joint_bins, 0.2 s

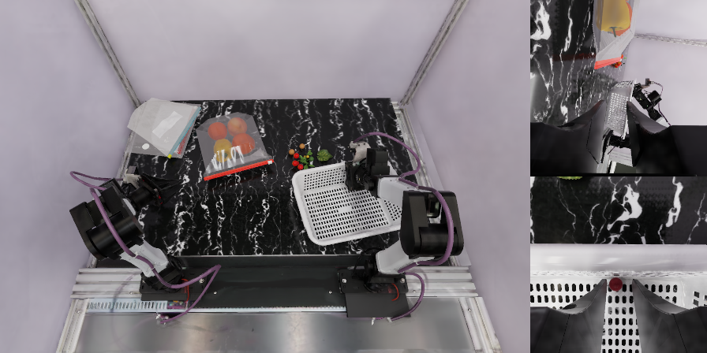R joints -1 88 38 0 -9 -10, 344 -288 35, 64 15 -75, 23 -97 0, 30. L joints 37 91 28 16 71 -45, 295 321 103, 75 -61 -24, 19 -14 97, 26. Camera -176 13 948, 51 1 -86, 0 -100 -1

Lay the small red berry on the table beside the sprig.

128 128 128 128 128 128 53 128 128 128 128 128 128 76
